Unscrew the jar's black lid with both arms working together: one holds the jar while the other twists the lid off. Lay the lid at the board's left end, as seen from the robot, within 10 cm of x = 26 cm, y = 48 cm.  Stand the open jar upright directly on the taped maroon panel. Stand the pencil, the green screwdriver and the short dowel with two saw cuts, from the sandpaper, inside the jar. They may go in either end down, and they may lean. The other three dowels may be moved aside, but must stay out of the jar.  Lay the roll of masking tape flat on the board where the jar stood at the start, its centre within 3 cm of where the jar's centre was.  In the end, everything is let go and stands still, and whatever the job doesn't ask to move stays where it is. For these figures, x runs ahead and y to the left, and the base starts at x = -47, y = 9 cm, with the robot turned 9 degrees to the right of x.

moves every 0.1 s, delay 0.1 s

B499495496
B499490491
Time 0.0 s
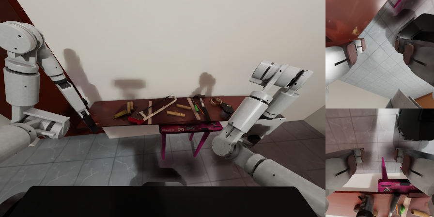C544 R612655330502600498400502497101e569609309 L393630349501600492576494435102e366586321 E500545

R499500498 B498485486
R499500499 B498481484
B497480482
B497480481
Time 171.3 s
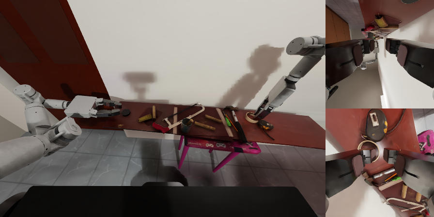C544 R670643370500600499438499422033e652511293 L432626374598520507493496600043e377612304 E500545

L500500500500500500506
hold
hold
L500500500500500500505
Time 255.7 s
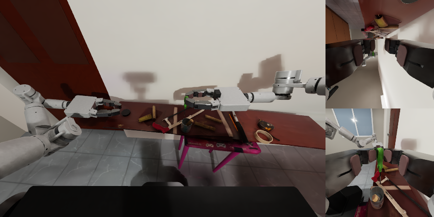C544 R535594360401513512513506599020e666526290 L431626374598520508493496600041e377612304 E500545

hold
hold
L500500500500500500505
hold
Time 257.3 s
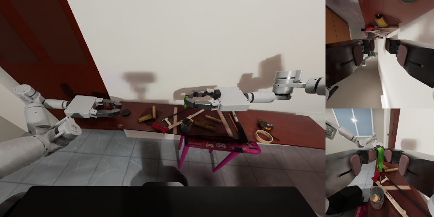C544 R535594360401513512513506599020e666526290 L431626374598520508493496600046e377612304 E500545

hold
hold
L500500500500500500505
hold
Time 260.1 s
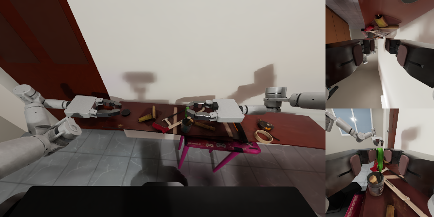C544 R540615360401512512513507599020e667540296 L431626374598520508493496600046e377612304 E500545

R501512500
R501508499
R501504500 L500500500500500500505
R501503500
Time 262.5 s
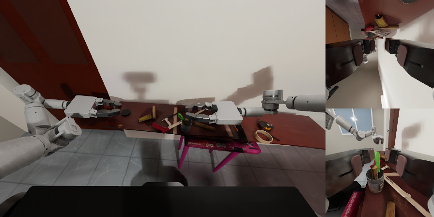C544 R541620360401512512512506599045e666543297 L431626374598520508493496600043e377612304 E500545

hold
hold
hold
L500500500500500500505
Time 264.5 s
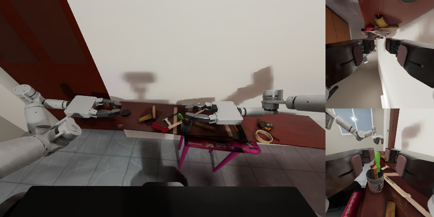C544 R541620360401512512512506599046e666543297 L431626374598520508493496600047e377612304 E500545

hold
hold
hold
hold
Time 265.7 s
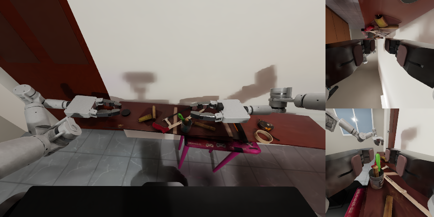C544 R547615359401512511512506599046e669540294 L431626374598520508493496600044e377612304 E500545

R506495500
R502498500
hold
hold
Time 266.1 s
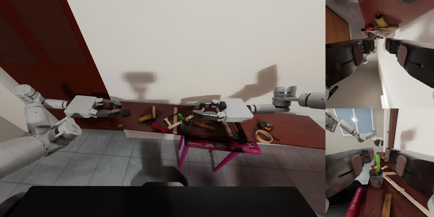C544 R550613359401512512512506599045e670539293 L431626374598520508493496600047e377612304 E500545

hold
hold
hold
hold
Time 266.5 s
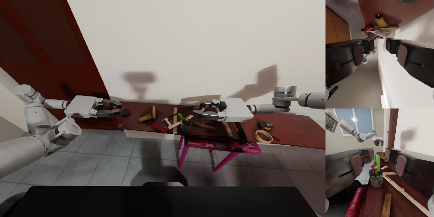C544 R550613359401512512512506599046e670539293 L431626374598520508493496600046e377612304 E500545

hold
hold
hold
hold
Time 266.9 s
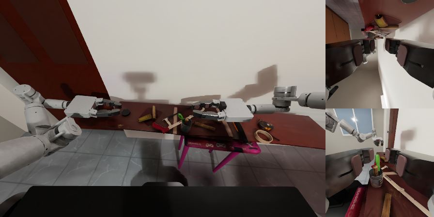C544 R550613359401512512512506599045e670539293 L431626374598520508493496600043e377612304 E500545

hold
hold
hold
L500500500500500500505
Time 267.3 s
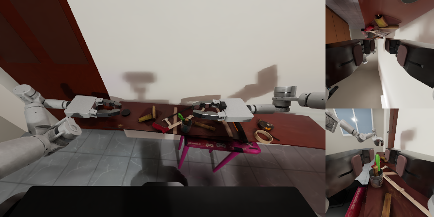C544 R550613359401512512512506599046e670539293 L431626374598520508493496600045e377612304 E500545

hold
hold
L500500500500500500505
hold
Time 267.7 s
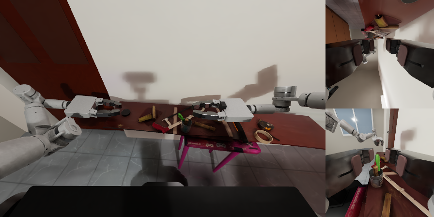C544 R550613359401512512512506599046e670539293 L431626374598520508493496600046e377612304 E500545

hold
L500500500500500500506
hold
hold
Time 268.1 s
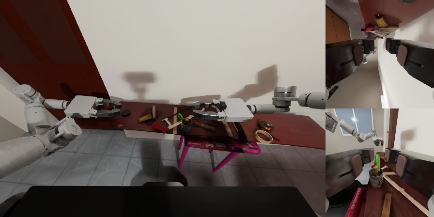C544 R550613359401512512512506599046e670539293 L431626374598520508493496600044e377612304 E500545

L500500500500500500505
hold
hold
L500499500500500500505
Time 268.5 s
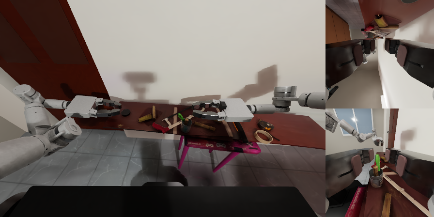C544 R550613359401512512512506599046e670539293 L431626374598520508493496600043e377612304 E500545

hold
hold
hold
hold
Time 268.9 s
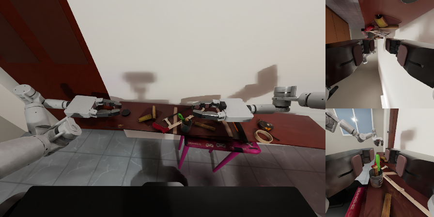C544 R550613359401512512512506599044e670539293 L431626374598520508493496600046e377612304 E500545

hold
hold
hold
hold
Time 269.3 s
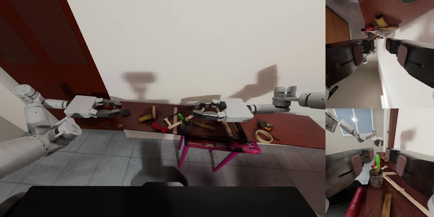C544 R550613359401512512512506599046e670539293 L431626374598520508493496600046e377612304 E500545

hold
hold
hold
hold
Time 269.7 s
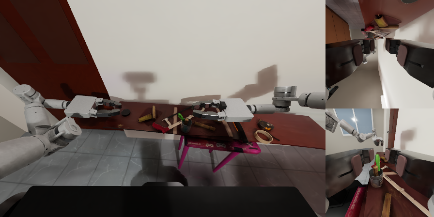C544 R550613359401512512512506599045e670539293 L431626374598520508493496600044e377612304 E500545

L500500500500500500505
hold
hold
L500500500500500500506
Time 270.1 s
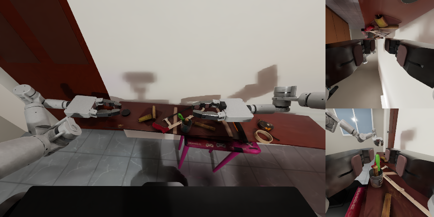C544 R550613359401512512512506599046e670539293 L431626374598520508493496600044e377612304 E500545

hold
hold
L500500500500500500505
hold
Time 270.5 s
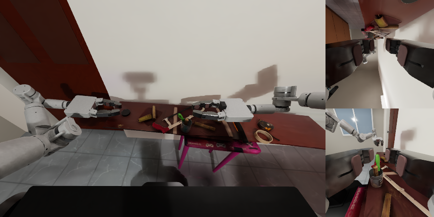C544 R550613359401512512512506599045e670539293 L431626374598520508493496600047e377612304 E500545

hold
hold
hold
hold
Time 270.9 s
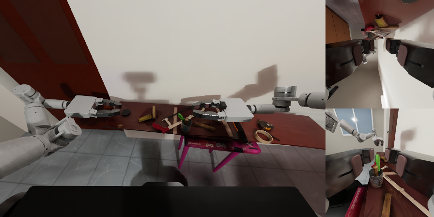C544 R550613359401512512512506599046e670539293 L431626374598520508493496600045e377612304 E500545

hold
hold
hold
hold
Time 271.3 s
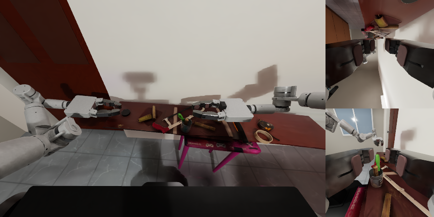C544 R550613359401512512512506599046e670539293 L431626374598520508493496600043e377612304 E500545

hold
hold
hold
L500500500500500500505
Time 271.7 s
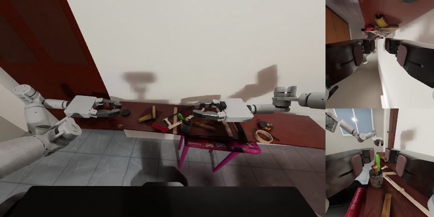C544 R550613359401512512512506599045e670539293 L431626374598520508493496600045e377612304 E500545

hold
hold
L500500500500500500506
hold
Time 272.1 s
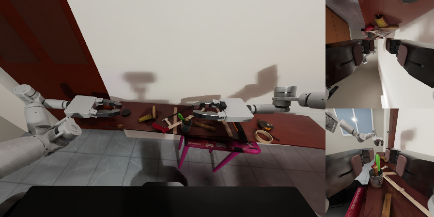C544 R550613359401512512512506599047e670539293 L431626374598520508493496600047e377612304 E500545

hold
L500499501500500500505
hold
hold
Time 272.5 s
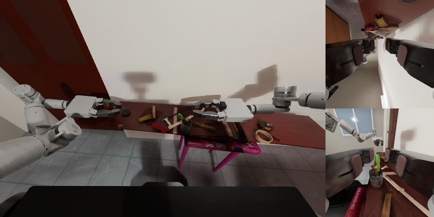C544 R550613359401512512512506599045e670539293 L431626374598520508493496600043e377612304 E500545

L500500500500500500506
hold
hold
L500500500500500500505
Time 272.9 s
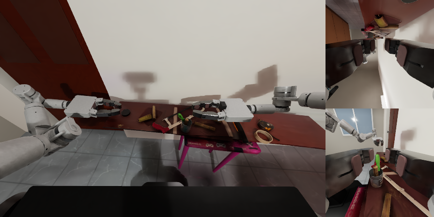C544 R550613359401512512512506599046e670539293 L431625374598520508493496600044e377612304 E500545

hold
hold
L500500500500500500505
hold
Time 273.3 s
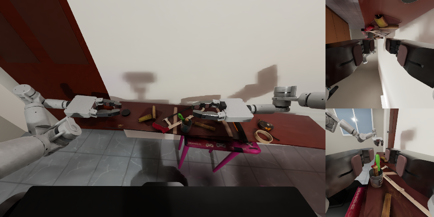C544 R550613359401512512512506599046e670539293 L431625374598520508493496600046e377612304 E500545

hold
hold
hold
hold
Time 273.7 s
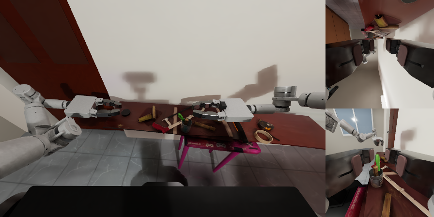C544 R550613359401512512512506599046e670539293 L431625374598520508493496600045e377612304 E500545

hold
hold
hold
hold
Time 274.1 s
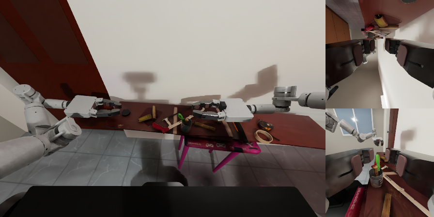C544 R550613359401512512512506599047e670539293 L431625374598520508493496600043e377612304 E500545

hold
hold
hold
hold
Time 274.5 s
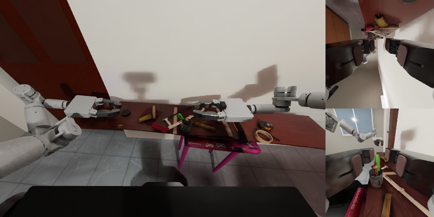C544 R550613359401512512512506599045e670539293 L431625374598520508493496600045e377612304 E500545

hold
hold
hold
hold
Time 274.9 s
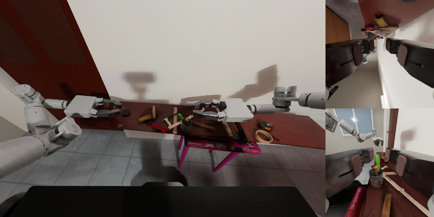C544 R550613359401512512512506599047e670539293 L431625374598520508493496600048e377612304 E500545

hold
L500500500500500500505
hold
hold
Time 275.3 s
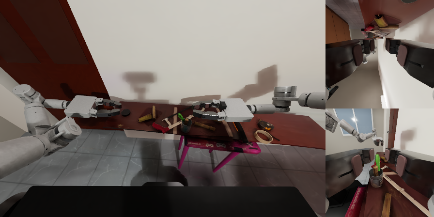C544 R550613359401512512512506599044e670539293 L431625374598520508493496600045e377612304 E500545

L500500500500500500505
hold
hold
L500500500500500500506
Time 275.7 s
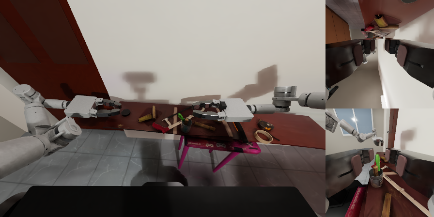C544 R550613359401512512512506599046e670539293 L431625374598520508493496600044e377612304 E500545

hold
hold
L500500500500500500505
hold
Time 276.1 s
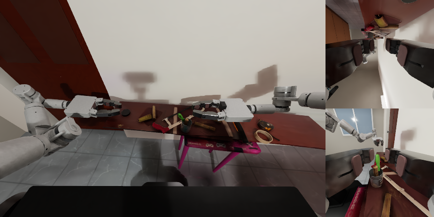C544 R550613359401512512512506599045e670539293 L431625374598520508493496600047e377612304 E500545

hold
hold
R501502497503499498500e499496499
R504505490509495492500e496483498
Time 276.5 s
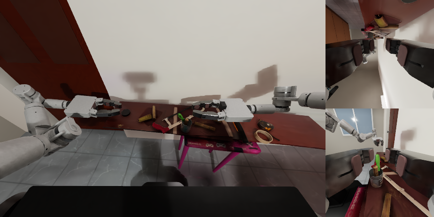C544 R550613359401512511512506599046e670537292 L431625374598520508493496600044e377612304 E500545

R512509482517490485500e492467495 L500499500500500500505
R525512480524486479500e488453490
R540513482528484475500e485445484
R555511488529483473500e483441476
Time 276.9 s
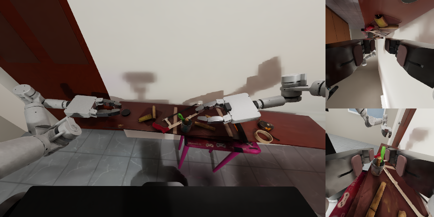C544 R556618352405530504498482598046e667527290 L431625374598520508493496600042e377612304 E500545

R565506495527484473500e483444471
R567499501523487475500e484451468
R558495503518491480500e487462471
R537494503511494488500e492477480
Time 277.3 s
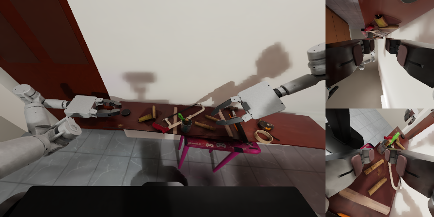C544 R584621349425566503461453579046e660504279 L431625374598520508493496600047e377612304 E500545

R515496501504498495500e497491492
R502498501
hold
hold
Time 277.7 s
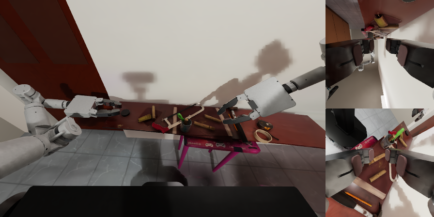C544 R590620349430571505455451574045e658499274 L431625374598520508493496600047e377612304 E500545

hold
L500500500500500500505
hold
hold
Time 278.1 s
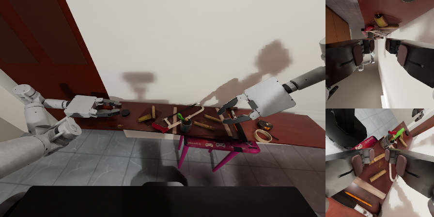C544 R590620349430571505455451574046e658499274 L431625374598520508493496600044e377612304 E500545

L500500500500500500506
hold
hold
L500500500500500500505
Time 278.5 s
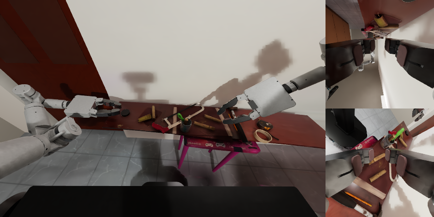C544 R590620349430572505455451574046e658499274 L431625374598520508493496600044e377612304 E500545

hold
hold
L500500500500500500505
hold
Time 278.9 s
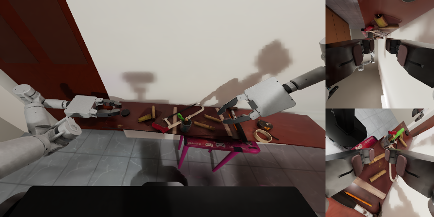C544 R590620349430572505455451574045e658499274 L431625374598520508493496600047e377612304 E500545

hold
hold
hold
hold
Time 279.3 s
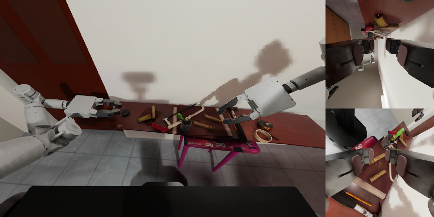C544 R590620349430572505455451574046e658499274 L431625374598520508493496600045e377612304 E500545

hold
hold
hold
hold
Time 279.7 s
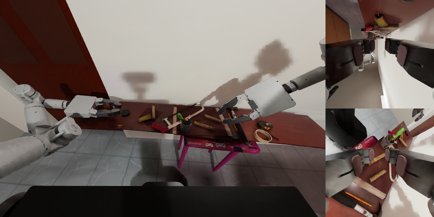C544 R590620349430572505455451574045e658499274 L431625374598520508493496600044e377612304 E500545

hold
hold
hold
hold
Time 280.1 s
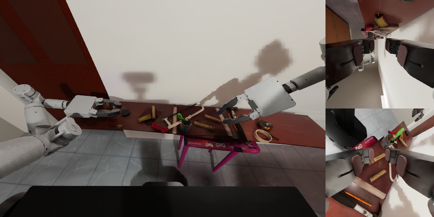C544 R590620349430572505455451574046e658498274 L431625374598520508493496600047e377612304 E500545

hold
R504507498501498497500e496498502
R513524493504491489500e483490506
R528540488507483479500e464481511
